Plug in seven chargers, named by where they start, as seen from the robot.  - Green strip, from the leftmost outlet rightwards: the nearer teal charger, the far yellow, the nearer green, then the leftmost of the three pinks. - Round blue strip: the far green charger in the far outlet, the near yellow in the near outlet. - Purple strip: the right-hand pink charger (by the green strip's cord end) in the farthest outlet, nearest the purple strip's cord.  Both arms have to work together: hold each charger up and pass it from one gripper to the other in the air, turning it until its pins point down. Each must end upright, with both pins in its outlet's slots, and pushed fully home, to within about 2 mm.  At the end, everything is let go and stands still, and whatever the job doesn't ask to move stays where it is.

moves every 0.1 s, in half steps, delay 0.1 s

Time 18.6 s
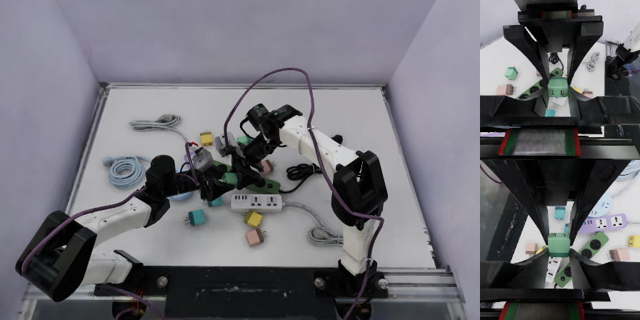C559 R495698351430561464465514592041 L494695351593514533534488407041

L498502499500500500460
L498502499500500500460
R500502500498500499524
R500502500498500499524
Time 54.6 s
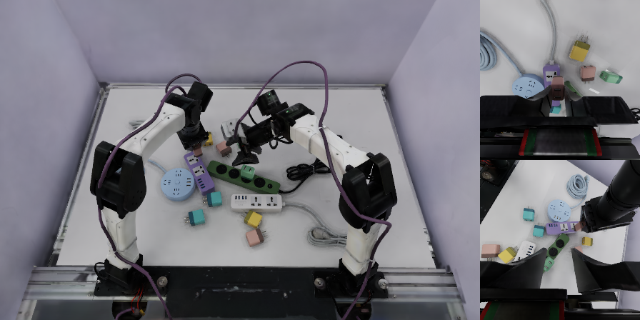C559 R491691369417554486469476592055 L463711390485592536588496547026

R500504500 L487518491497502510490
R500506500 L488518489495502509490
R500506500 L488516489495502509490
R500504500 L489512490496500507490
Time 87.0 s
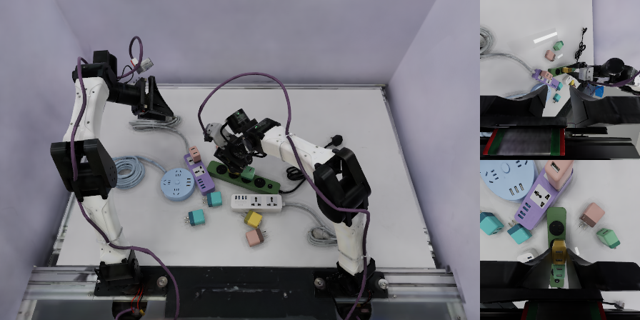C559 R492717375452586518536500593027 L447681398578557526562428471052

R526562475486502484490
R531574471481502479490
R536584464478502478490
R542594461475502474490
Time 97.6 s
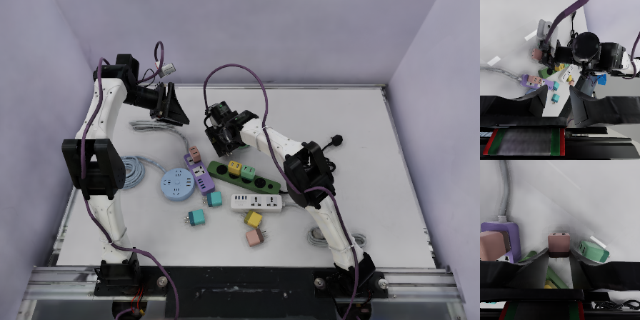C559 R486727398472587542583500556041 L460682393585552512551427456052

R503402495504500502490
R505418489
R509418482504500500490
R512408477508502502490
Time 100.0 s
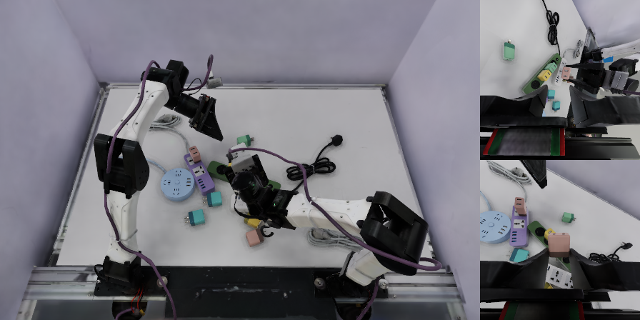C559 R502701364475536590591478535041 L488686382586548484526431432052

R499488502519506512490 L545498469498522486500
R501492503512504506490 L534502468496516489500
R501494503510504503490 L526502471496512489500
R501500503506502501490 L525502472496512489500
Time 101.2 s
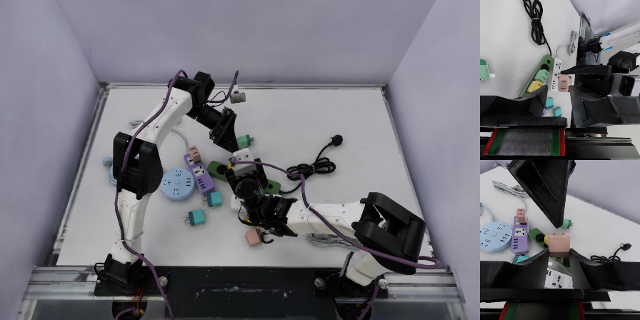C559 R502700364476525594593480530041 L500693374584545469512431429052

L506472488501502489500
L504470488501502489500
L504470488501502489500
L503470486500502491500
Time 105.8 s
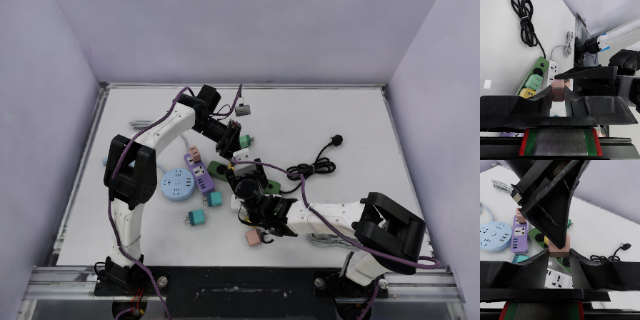C559 R502700364476526594593480530041 L505697366586540469507430429026

L500500500499498502474
L500500500499500502474
R499500502500500500523
R499500502500500500523
R499500502500500500523
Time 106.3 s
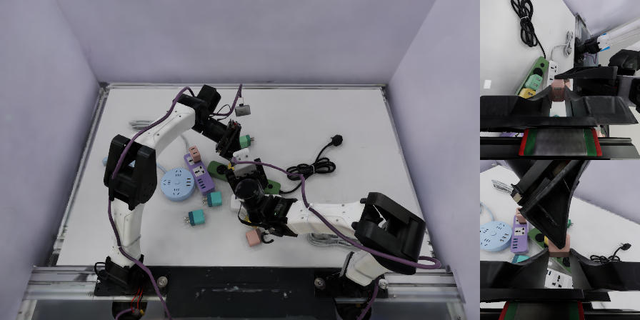C559 R502700364476526594593480530051 L505697366586540469507430429026

hold
hold
hold
L498504504
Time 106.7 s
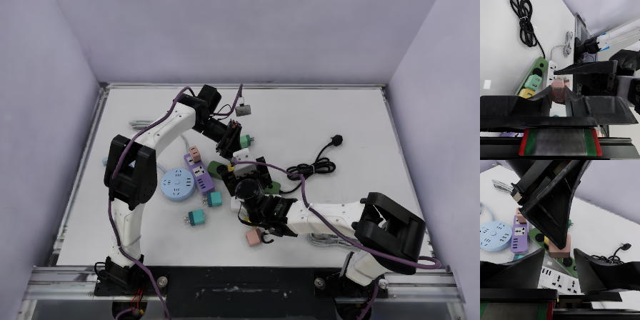C559 R502700364476526593593480530063 L505696366586540468506430429026

R500496491 L499504502
R502490483 L499504502
R509482464 L502506501504502502490
R516472446496500498500 L506506501508504502490
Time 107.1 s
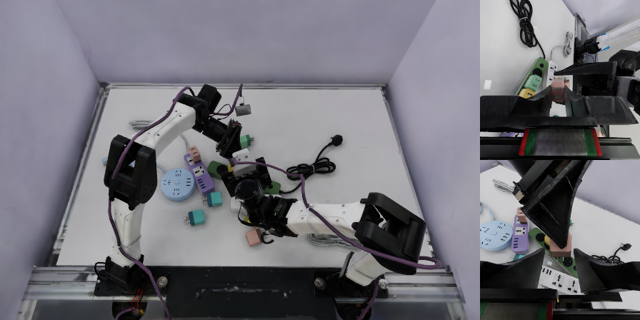C559 R502699363475526593593479531063 L505696366586540468506430429026

R531476435489496495500 L513510500518510505490
R543490432481494488500 L521516497528518507490
R555512436471490478496 L526522497538524510490
R557532437462484469500 L529530497540526514490
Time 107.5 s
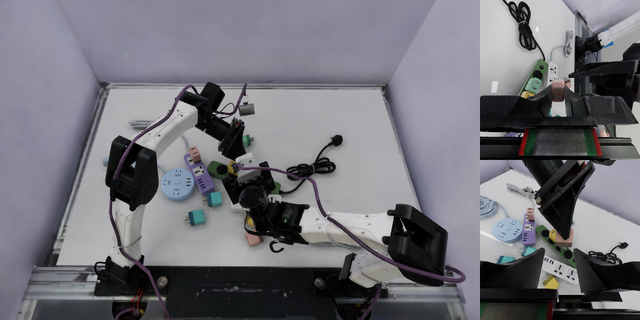C559 R504692354470528591592481536063 L507694365585543468503436423026

R554542433455480466492 L526544497541528516490
R549538433453476465495 L524552501540528518490
R549530430451476469500 L523552503542528519490
R551530430451474469500 L522550505542528519490
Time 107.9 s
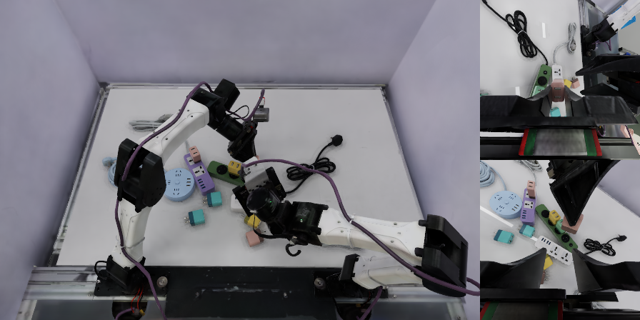C559 R510695345466548581584477549056 L513694364578552466493454412026

R555528431451476469491 L521548504545528518490
R556528430451476469491 L521546506545528518490
R556526430451474469493 L521548506546528519490
R557524428453474469500 L524546510546528519490
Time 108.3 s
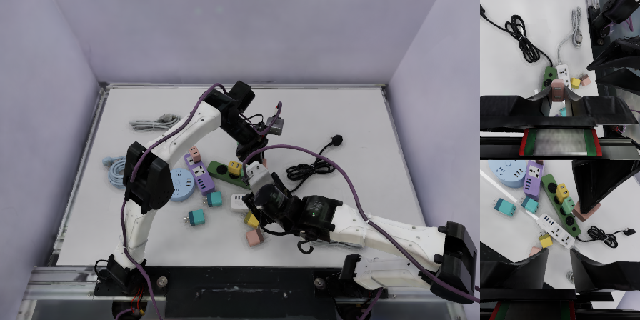C559 R517698336465568564575479563047 L518695363571563468481473405026

R556520430455474469500 L521548511545526518490
R553516430457474469500 L521550513543524517490
R544512444465478476500 L512556515535518515490
R537508458472482479500 L510558521529514513490
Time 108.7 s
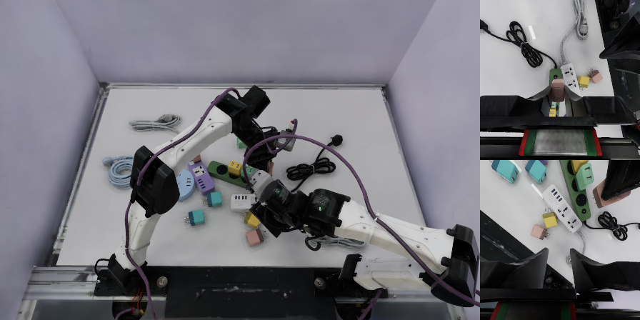C559 R523701327468584545566485574047 L523698361563572472469491405026

R525506472482488487500 L504564522521508511490
R515500483489492490500 L498570521513504509490
R509498491494494495500 L494570521510502507490
R506496496497496496500 L492562521507502504490
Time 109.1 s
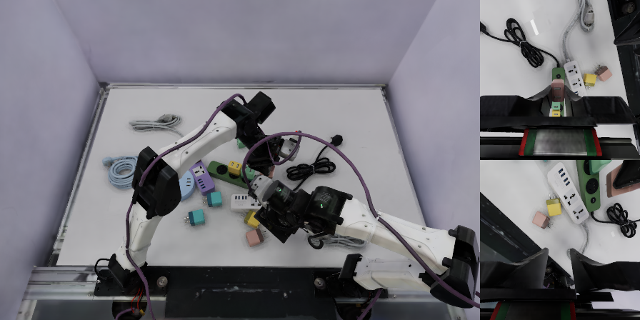C559 R527702323471589536561489578047 L523703361559576475465497406026

R504494500 L494550521508502502490
R506494501 L494542521508500502490
R504494502 L493536519508500502490
R502496501 L487536521506500501490
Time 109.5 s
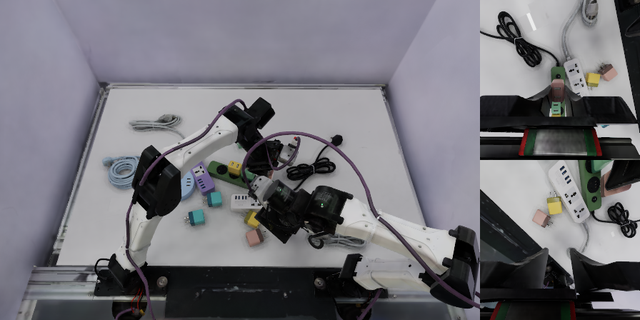C559 R527702323471589534560489579047 L523708361559577475464497407026

L487530521506500501490
L486526522506498501490
L486522522506498501490
L488522519506498501490
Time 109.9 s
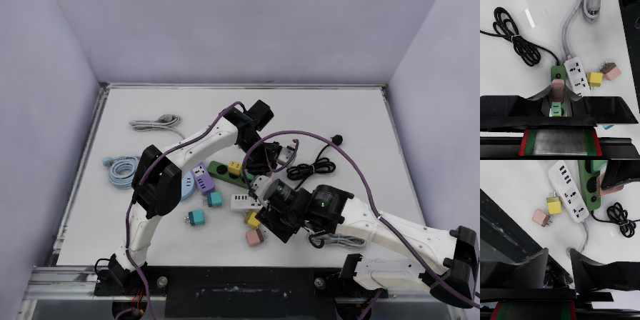C559 R527701323471589534559488580047 L522710362558577475463498407026

L489518517506498501490
L491516518506498501490
L492512516506498501490
L492510516506498501490
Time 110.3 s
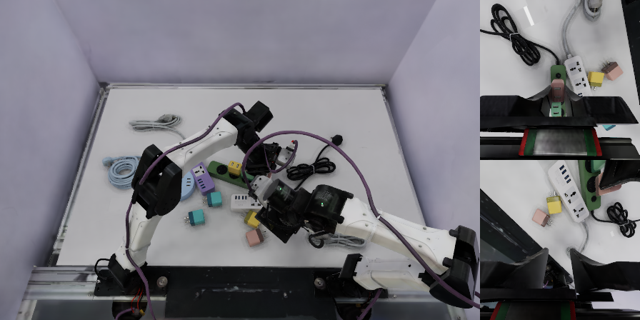C559 R527702323472590534559488580047 L522712362558577475463497407026

L490510515506498501490
L490508515
L494504512
L498496508
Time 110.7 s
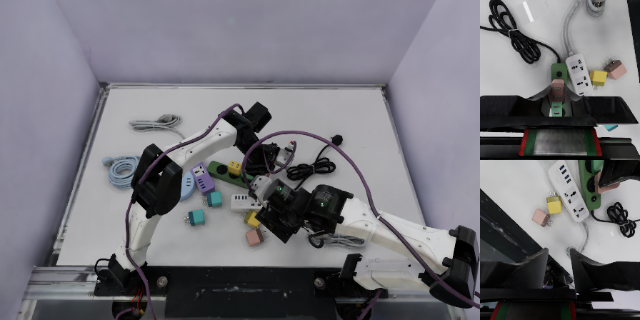C559 R527702323472590534559488580047 L521713363558578476464498407026

L501494503
L501494498
L501494498
L499496497
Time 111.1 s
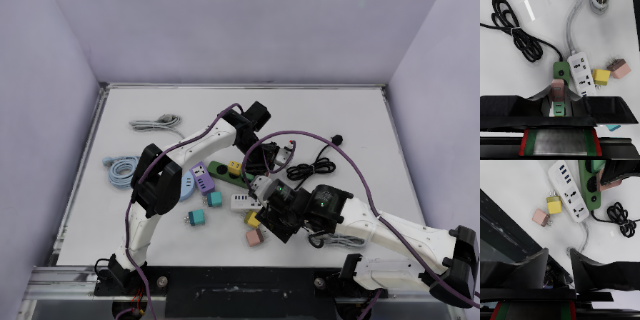C559 R527702323472590534559488580047 L521714364558578477464500407026

L500496496
L500496496
L501496498
hold
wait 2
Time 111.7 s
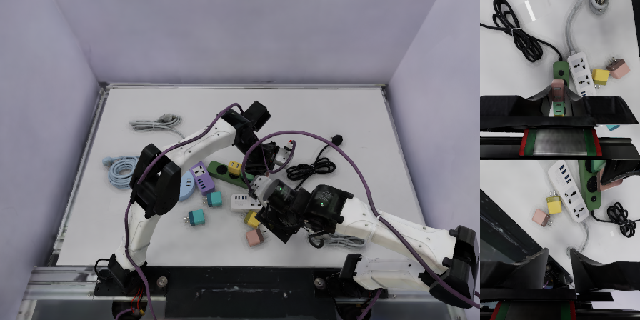C559 R527702323472590534559488580047 L520713364558578478464500407026

L498502499
L495504502
L495506502
L496508500
L496508500
L496504503
L498502504
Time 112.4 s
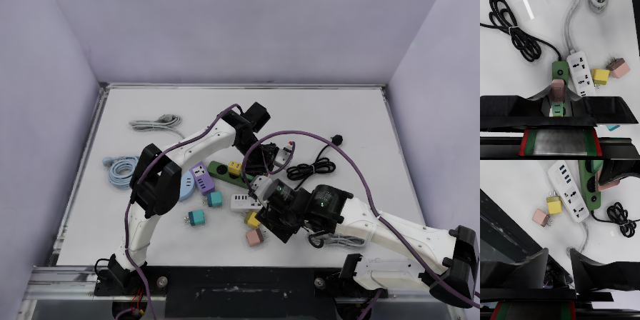C559 R527702323472590534559488580047 L520714364558578477464499407026

L498500504
L498500504
L498498504
L498498504
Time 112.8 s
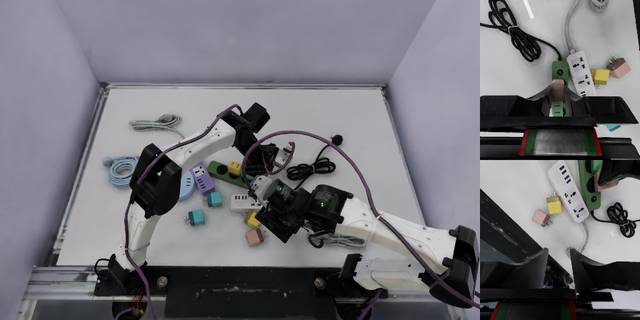C559 R527702323472590534559488580047 L520714364558578477464500407026

hold
L500502500
L503506499
L501512498
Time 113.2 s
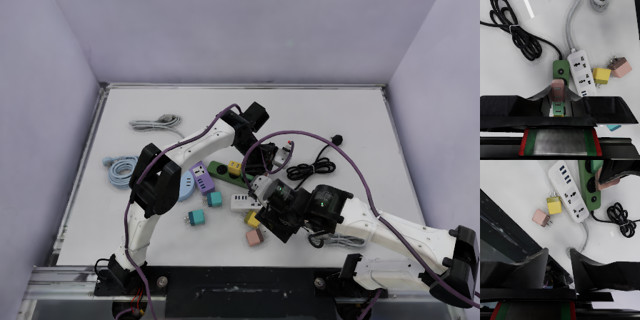C559 R527701323472590534559488580047 L520714364558578478464500407026

L501514498
L501514498
L503508499
L503504499
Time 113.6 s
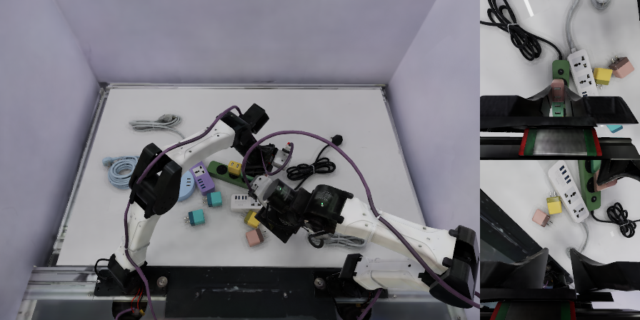C559 R527701323472590534559488580047 L520716364558578478464500407026

L501504498
L501504498
L501504498
L501504498
L501504498
L501504498
L501504498
L501504498
hold
L501504498
L501508498
L500512500
L500518500
L499520502
L488540496495500506490
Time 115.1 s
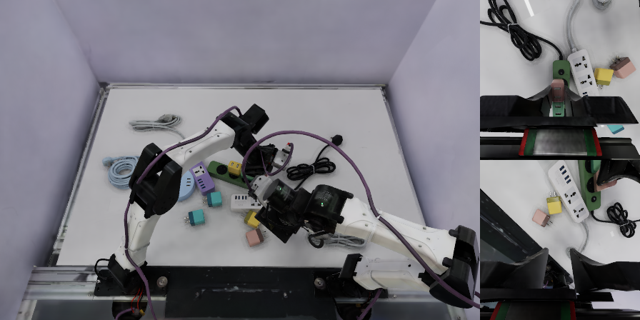C559 R527701323472590534559488580047 L520716365558578478464501407026

L479558492491498513490
L473568486489498517490
L467576486487498521490
L462588483485498526490
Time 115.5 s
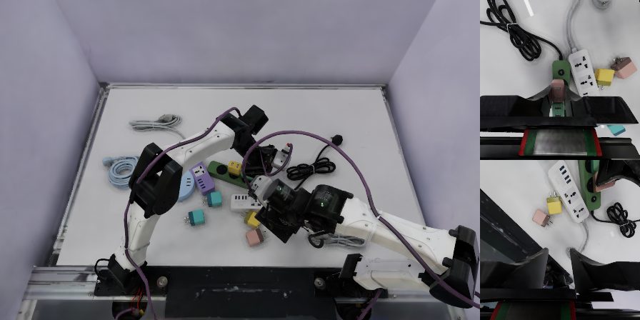C559 R527701323472590534559488580047 L520717365559577478464501407026

L457598478483498529490
L452606476483498534490
L448614474481496537490
L445622472480496539490
L440630472479496541490
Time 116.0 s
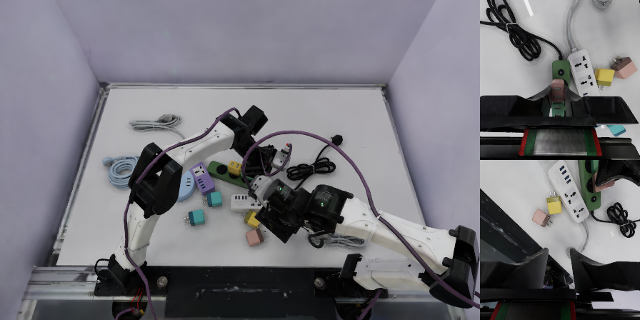C559 R527701323472590534559488580047 L520718364559577477464500407026

L442626468477496540490
L440630468477496542490
L440630468477496542490
L440630468477496542490
L440630468477496542490
L440628468477496542490
L440630468477496542490
L440628468477496542490
L440630468477496542490
L440628468477496542490
L440630468477496542490
L440630468477496542490
L440630468477496542490
L440630468477496542490
L440630468477496542490
L500500500500500500490
hold
L497504501
L496506498
L496508498498500504527
L496508498498500504527
L496508498498500504525
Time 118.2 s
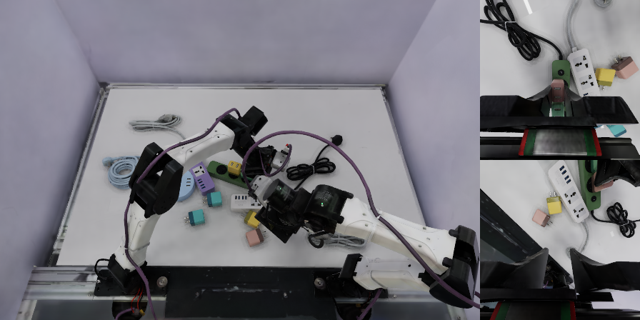C559 R527701323472590534559488580047 L519718365559577477464500407038

L496506498
L496506498
L496506498
L497506501
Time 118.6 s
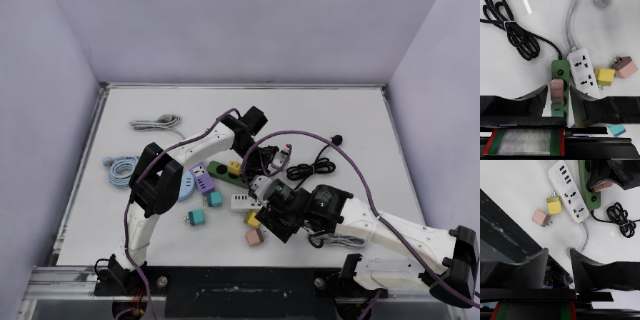C559 R527701323472590534559488580047 L519719364559578477464499407052

L497506501
L499504502
L501500503
L500496504
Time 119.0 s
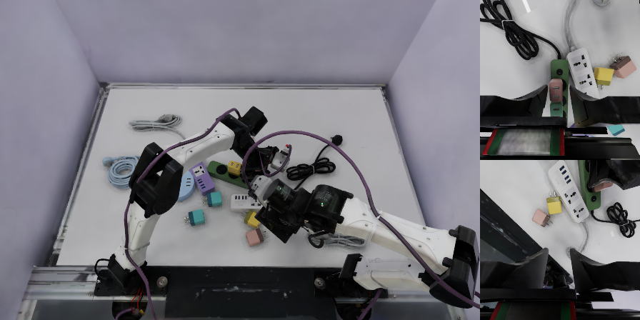C559 R527701323472590534559488580047 L519719364558578476464499407052

L501482503
L499474502
L499456502
L498442499
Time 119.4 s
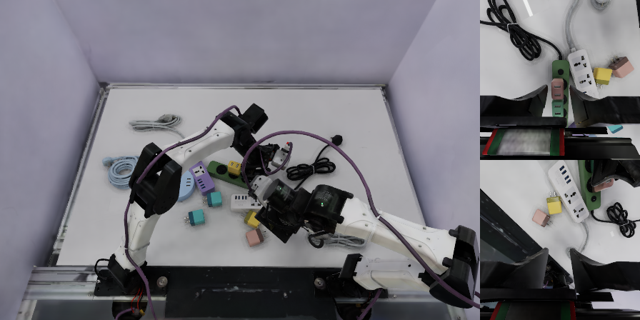C559 R527701323472590534559488580047 L519715365559578477464500407052

R493504505497498496500 L486432506499496502500
R487510509494496495500 L472432511498492504500
R472520520488494492500 L445450524496486504500
R459524528484490492500 L427464539496480504500
